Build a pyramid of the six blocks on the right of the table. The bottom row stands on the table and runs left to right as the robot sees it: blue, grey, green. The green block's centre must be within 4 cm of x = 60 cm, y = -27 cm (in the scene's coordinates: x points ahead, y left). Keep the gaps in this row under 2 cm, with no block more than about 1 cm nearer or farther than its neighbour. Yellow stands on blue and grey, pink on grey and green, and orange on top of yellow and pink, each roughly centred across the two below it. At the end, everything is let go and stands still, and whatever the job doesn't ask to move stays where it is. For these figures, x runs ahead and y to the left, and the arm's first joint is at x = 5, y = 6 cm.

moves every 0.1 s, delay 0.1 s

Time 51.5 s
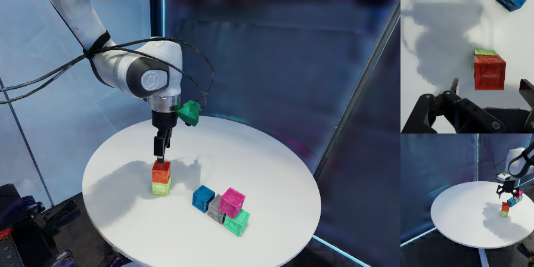C528 R481596375499600501496501400088e426455304

R494494489
R495494489
R494495489
R495495490
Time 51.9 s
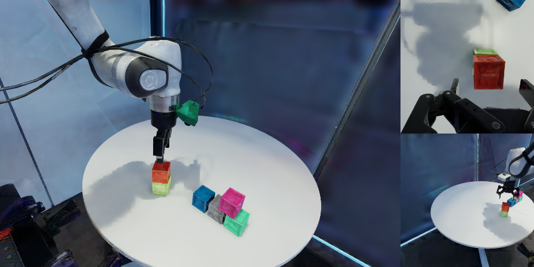C528 R480595374499600500496500400088e425454304

R497496493
R498497496
hold
hold
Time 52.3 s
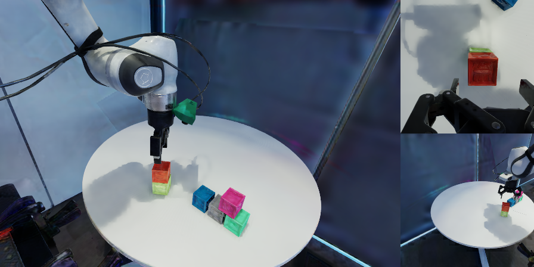C528 R479594372500600500497500400088e423453303

R501502502
R501502502
R501502502
R501502502
R501502502
R501502502
R501502502
R501502502
R501502502
R501502502
R502501502
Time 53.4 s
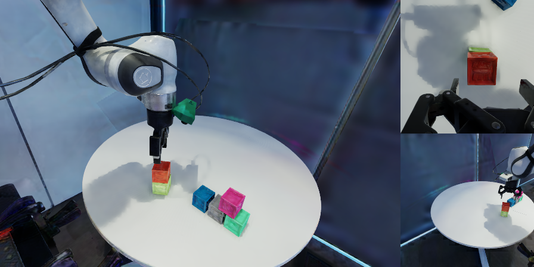C528 R479594372500600500497500400088e422453303

R502501502
R502500502
hold
hold
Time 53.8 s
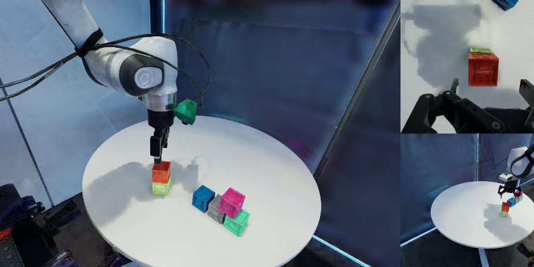C528 R480594373500600500497500400088e423453303

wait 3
R499508499500499501500
R500517500
R500528501
R502536502500498500500
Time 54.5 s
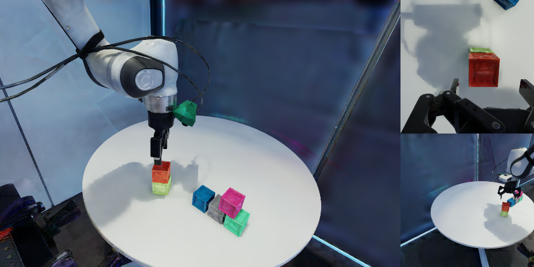C528 R479597373499600500497500400088e425455305

R503539502
R503538503
R502530504
R502522504
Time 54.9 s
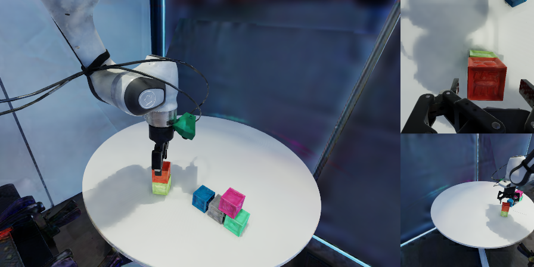C528 R479608372499600499500499400088e430459308

R502511504
R502504504
R501500503
R501499503
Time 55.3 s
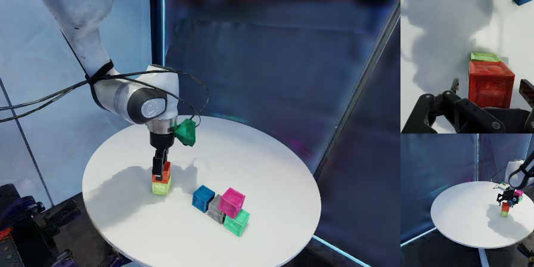C528 R480611373499600499500499400088e432461310

R500500502500502499460
R500500501500502499460
R500500501500501499460
R500500501500501499460
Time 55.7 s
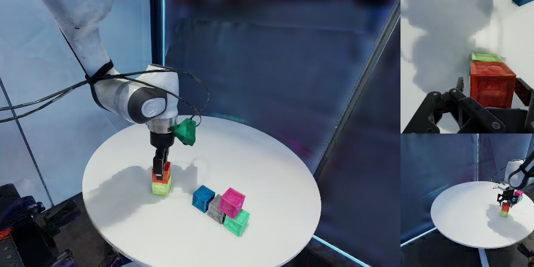C528 R480611373499600500499499400067e432461310

R500500500500500500460
R499500500500500500460
R499493499500500500460
R500485499500500500460
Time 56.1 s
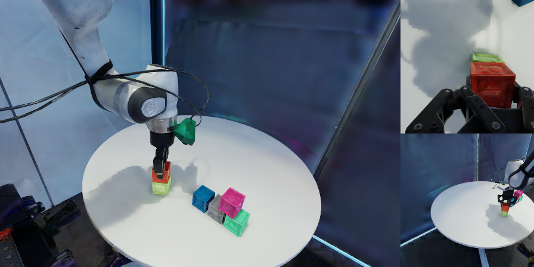C528 R480611373500600500499499400054e432461310

R503471488500500500460
R506458477
R513462449
R517471424
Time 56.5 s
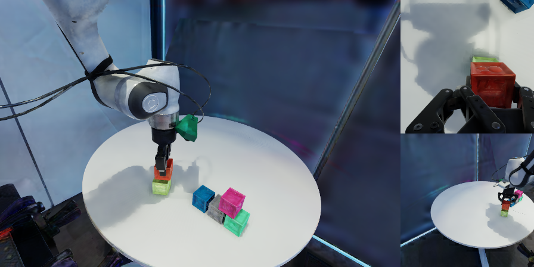C528 R483606372502600500498500400054e431459308

R517489410
R516504407500499503490
R509519429
R503529451
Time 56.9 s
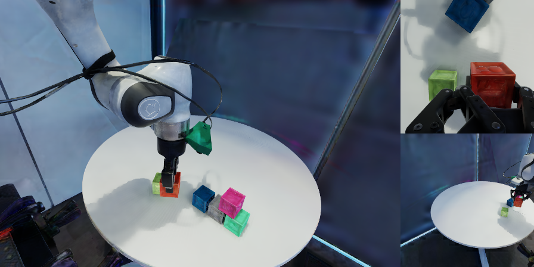C528 R493605345501600499497499400054e431455299

R497527476
R495525491501497501490
R496515499501497501490
R498507499
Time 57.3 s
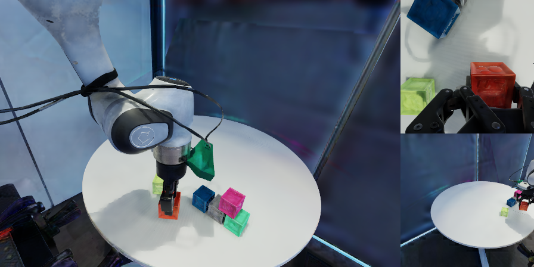C528 R492613340500600499496499400054e434457297

hold
hold
hold
hold
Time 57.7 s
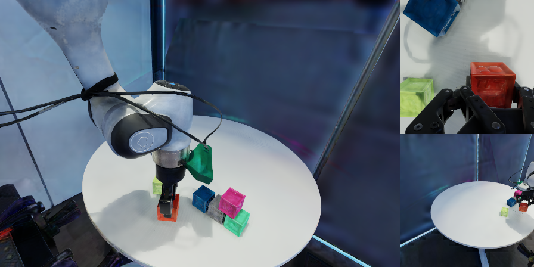C528 R492614340500600500497500400054e435458298

hold
hold
hold
hold
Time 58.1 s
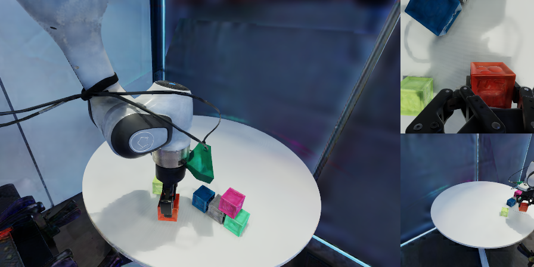C528 R492613340500600500499500400054e435458298

hold
hold
hold
R498499501
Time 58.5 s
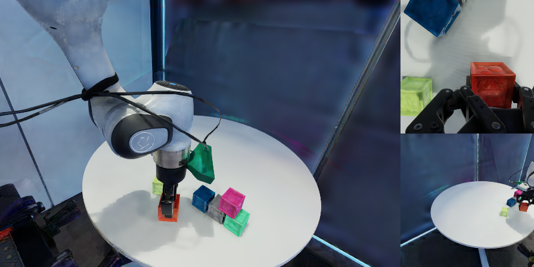C528 R492613339500600500499500400054e435458298

R498499501
R498499501
R498499501
R498499501
R498499501
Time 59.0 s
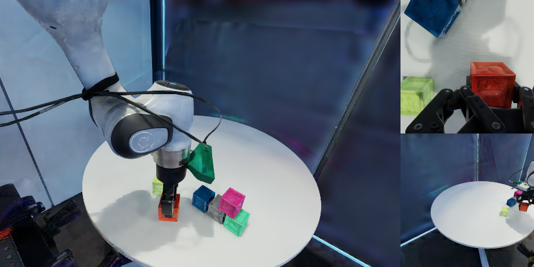C528 R492613339500600500499500400054e435458298

hold
hold
R499500499
R499500498
R499500498
R499500498
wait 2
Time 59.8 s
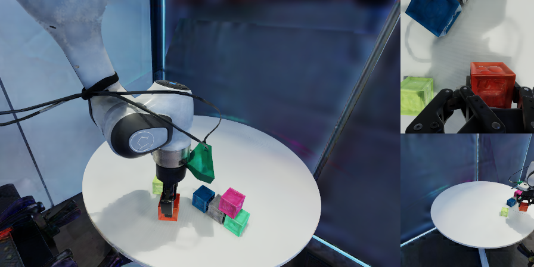C528 R492613339500600500499500400054e435458298

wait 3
R500506500
R500512500
R500520500
R501527501
R503532502
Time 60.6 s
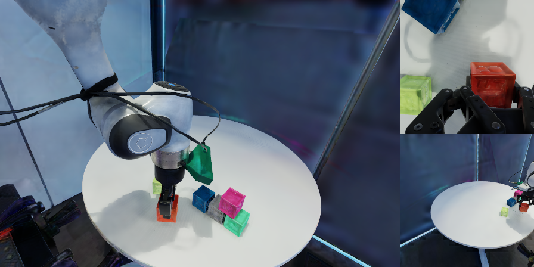C528 R491615339499600500499500400054e436459298

R505534502
R507530503
R509525504
R510518505
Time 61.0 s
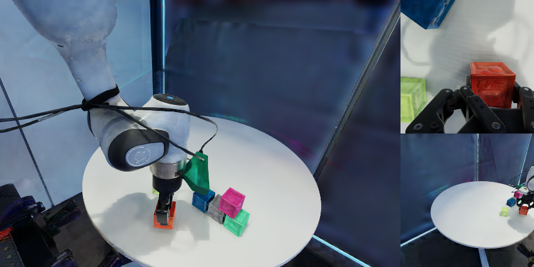C528 R489621338498600500498500400054e439461299

R511513505
R510511505
R509510505
R509510505
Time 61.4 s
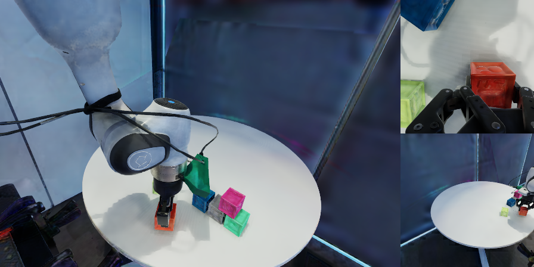C528 R490622338498600500498500400054e441463300

R508510505
R507509504499500498535
R504507503500501499535
R503504502500501499535
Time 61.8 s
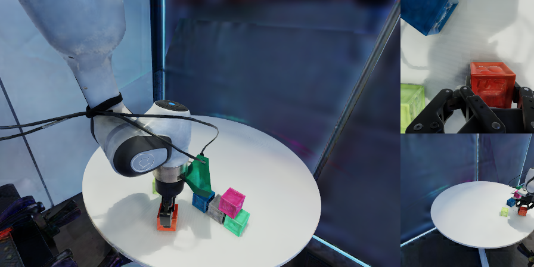C528 R492624339500600500500500400062e442464301

R501501501500501500527
R500492499500501500518
R499485499500500500509
R498467500
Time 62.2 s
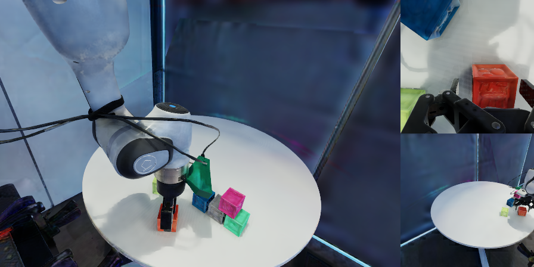C528 R493625340500600500499500400088e442464302

R497450500
R491437509499501501500
R484430515
R473444533499503502500
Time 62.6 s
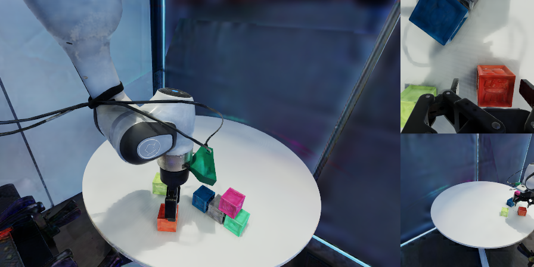C528 R495613344502600500499500400088e437460300

R465460548500504503500
R461483555499505503500
R463499558499505504500
R471507550499505504500
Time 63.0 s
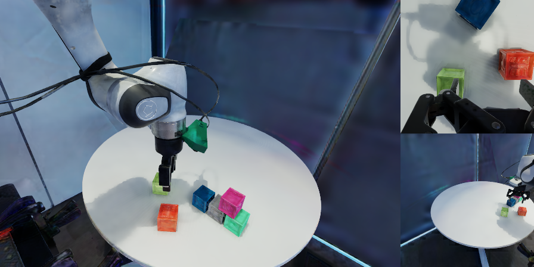C528 R488604358503600501496501400088e430456301

R479512542499504503500
R487512528498503503500
R492509518498502503500
R496505507498501502500
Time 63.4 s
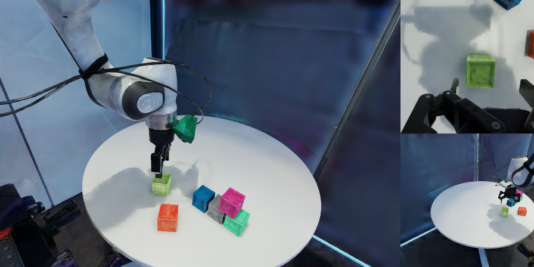C528 R480607373501600502492502400088e430459307

R499501501498501502500
R499499497
R498498496
R497498496
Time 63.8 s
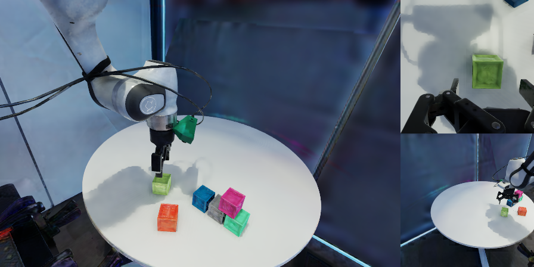C528 R481608374501600502492502400088e431460309

R497498496
R498497497
R498497498
R498498499
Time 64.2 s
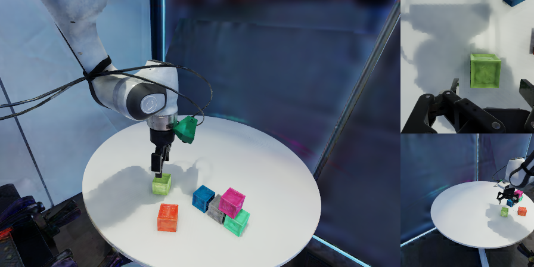C528 R481608373500600500492500400088e431460309

R498498499
R498498500
R499498500
R499498500
R499498499
R499498499
R500498499
R500499499
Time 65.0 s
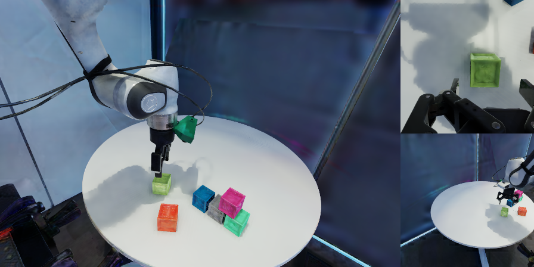C528 R480608373500600500492500400088e431460309

R499499499
hold
hold
hold
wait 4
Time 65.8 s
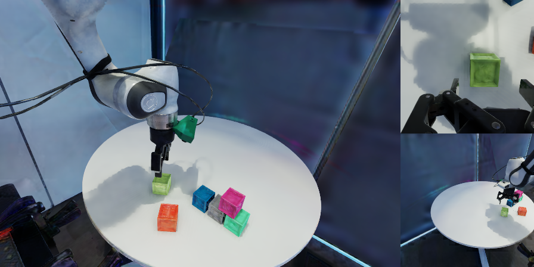C528 R480608373500600500491500400088e431460309

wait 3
R500509500500499500500
R500518500500498500500
R500529501500497500500
R502540503501496499500
R504545504501496499500
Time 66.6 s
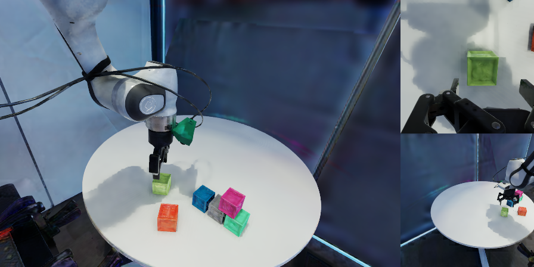C528 R479610372498600499492499400088e431460309

R506547504501496498500
R508539505501497498500
R510532508501498498500
R511522509500498497500
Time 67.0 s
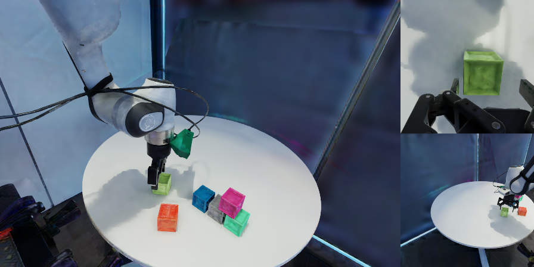C528 R477621370497600499493499400088e436466312

R511515509500498497500
R510511509500498497500
R509510508501498497500
R509510507501498497460
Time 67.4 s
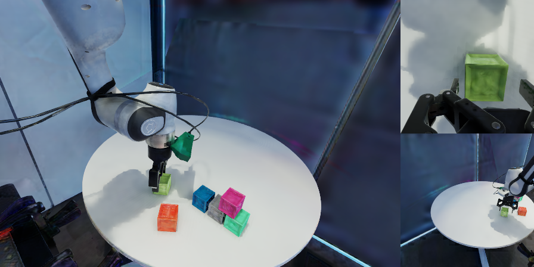C528 R478622371497600499493499400088e437468314

R509511506500498497460
R507510505500499498460
R505508505500500499460
R502504504500500499460
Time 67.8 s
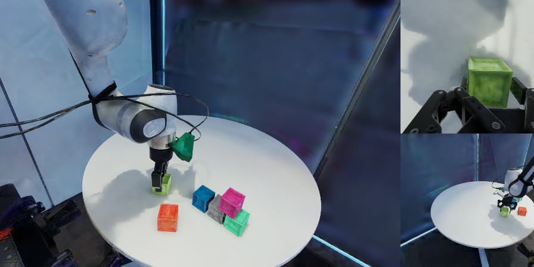C528 R480624372499600499495499400057e438469315

R501501502500500499460
R500493500500501500460
R499486499500501500460
R505468496500503500460
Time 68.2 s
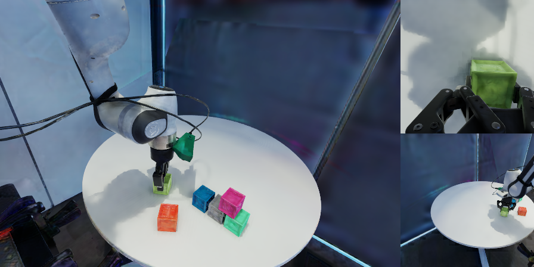C528 R480624373500600500495500400054e438469315

R510449493500505500490
R528438483500512501490
R543432473499520502490
R557440464499526503490
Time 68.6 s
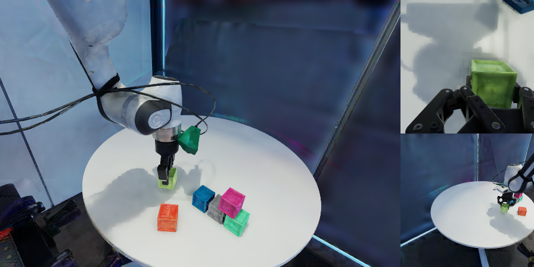C528 R489613372502600500486501401054e436465311

R564450461500529503490
R562464462500529503490
R558474466500528504490
R547483474500525504490
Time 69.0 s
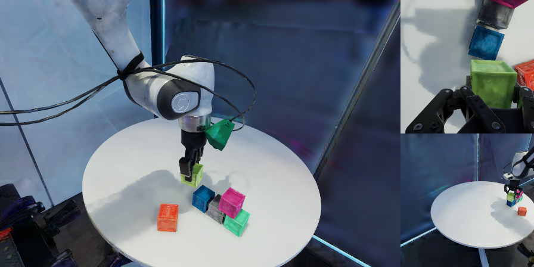C528 R508602362504600500462501408054e437462305

R539490481501521505490
R524499490501515505490
R513505495501510505490
R503505499501506504490
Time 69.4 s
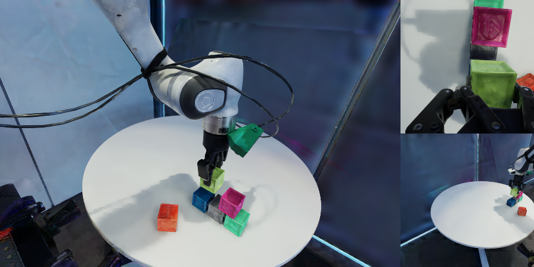C528 R523599355503600499443501418054e440464304

R497502501501503504490
R495498502501502504490
R495495501501502504490
R495494501501501504490
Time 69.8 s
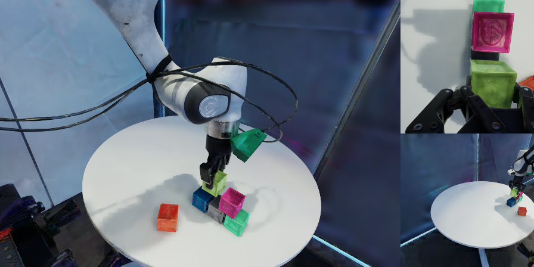C528 R523601355503600499442501419054e442466304

R494494501501501504490
R494495501501501503490
R495496500
R496496499
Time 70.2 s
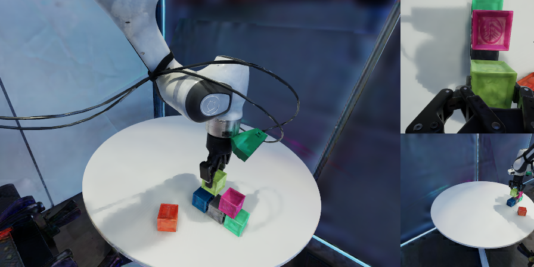C528 R522601356500600499440500420054e442466304

R498497498
R499496498
R499497498
R499498499
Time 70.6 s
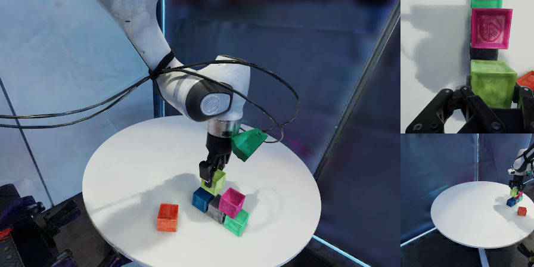C528 R522600356500600500440500420054e442466304

R498499499
R498500499
R498500499
R498501499
R498501499
hold
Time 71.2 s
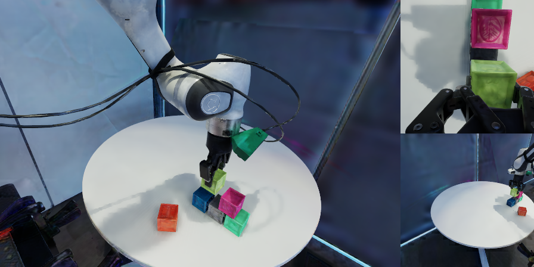C528 R522600356500600500441500419054e442465303

hold
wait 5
R503506499
R505512497
R507520497
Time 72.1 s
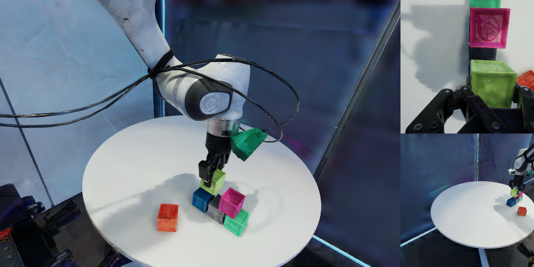C528 R521600355499600500441499419054e442465303

R509527496
R510531498
R510532499
R510527500
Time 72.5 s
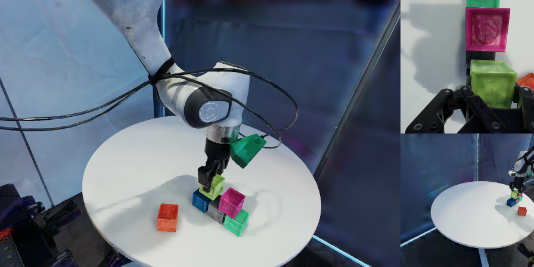C528 R521605354499600500440499420054e443467304

R510522502
R511515502
R512511503
R512508503
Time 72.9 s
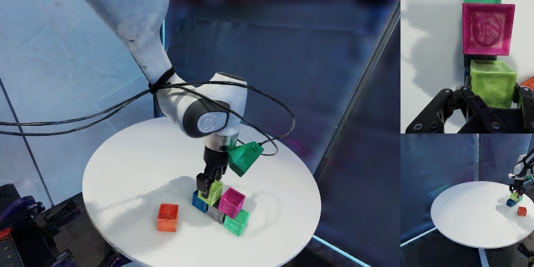C528 R521609353498600500440499420054e445469305

R512507503
R512508502
R511508502
R510508502
R507506502
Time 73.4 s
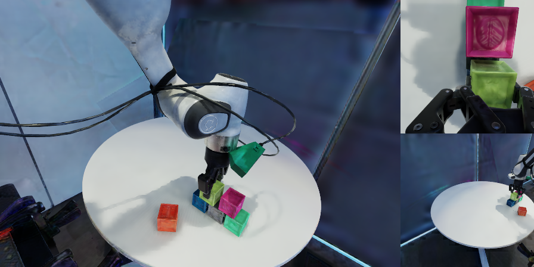C528 R522610354499600500440500420054e446470305

R504503501500499499535
R502500500499499500535
R500501499499499500535
R500500499499500500527
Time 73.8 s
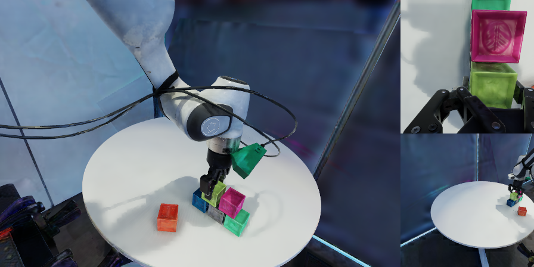C528 R524611354500600500441500419071e447471305

R499492499499500500518
R499484499499500500509
R497463498500502500500
R493443497499503501500
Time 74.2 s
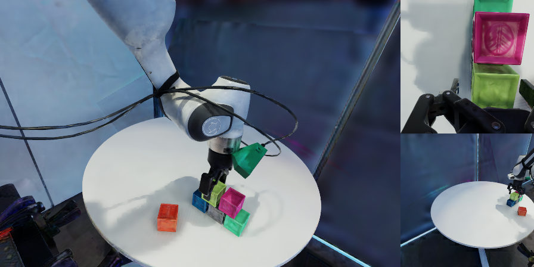C528 R525610355501600501441501419088e446470305

R478432490499514501500
R463429484499524502500
R444448476500536502500
R429467470500544503500
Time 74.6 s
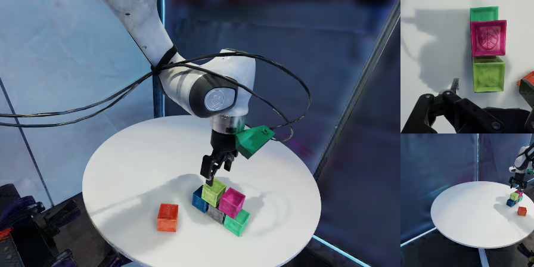C528 R523593353502600501428502430088e439462302

R421489466500549503500
R420503466500551502500
R427517469501549500500
R433527472501546500500
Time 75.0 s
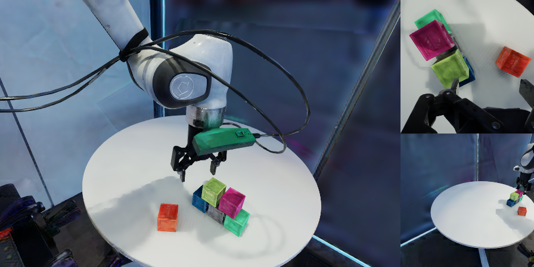C528 R505593345500600499405499470088e429454299

R449534479501534500500
R463537485501524500500
R478530491501514500500
R487524496501509500500
